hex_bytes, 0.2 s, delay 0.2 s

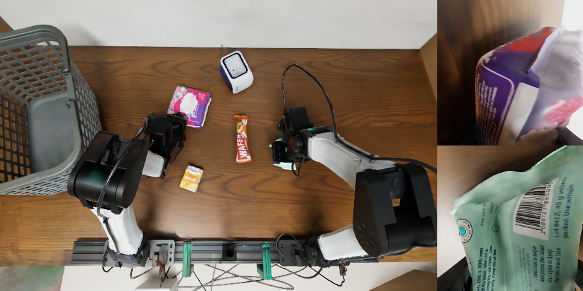R 228 768 236, -1 99 15, 100 0 6, 58. L -114 753 366, 25 48 84, 14 -88 46, 42. Camera 789, 1 94 33, 100 -1 0

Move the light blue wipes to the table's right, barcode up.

83A89E6637F37E37F87578649B46F582C8078B6A10
